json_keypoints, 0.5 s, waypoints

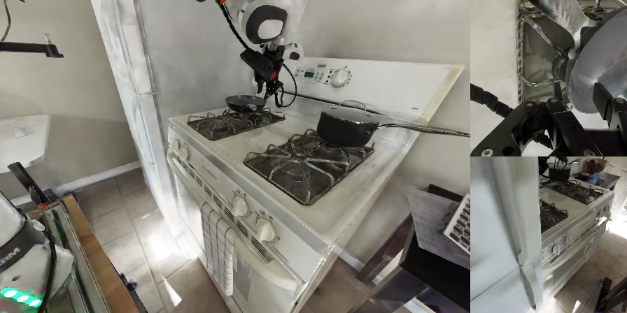R 786 -20 136, 33 36 -87, 10 91 41, 40. Camera 139 -407 284, 66 53 -53, 65 -76 4
{"arm": {"points": [746.5, -63.6, 240.6, 783.1, -47.2, 123.6, 789.1, 6.8, 148.2]}}

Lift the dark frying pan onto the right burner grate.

{"arm": {"points": [789.7, -36.6, 168.3, 827.7, -18.5, 52.0, 833.4, 35.6, 77.9]}}
